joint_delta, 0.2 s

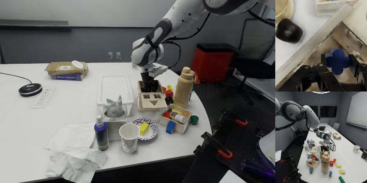R joints -7 60 1 -83 -5 120 -6, 583 -76 73, -40 -1 -92, -3 100 0, 44. Camera 160 535 605, 56 -62 -56, -72 -69 4

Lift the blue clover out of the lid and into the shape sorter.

R501503499506497498501460
